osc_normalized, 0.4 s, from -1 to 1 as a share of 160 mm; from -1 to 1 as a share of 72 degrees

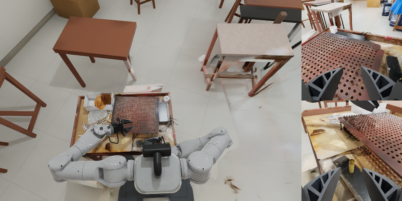R 227 60 68, 46 76 -46, 86 -51 0, 38. L 356 170 139, 36 -79 -49, -91 -41 -3, 41. Camera -95 13 1379, 46 1 -89, -3 -100 -2

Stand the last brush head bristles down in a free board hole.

done
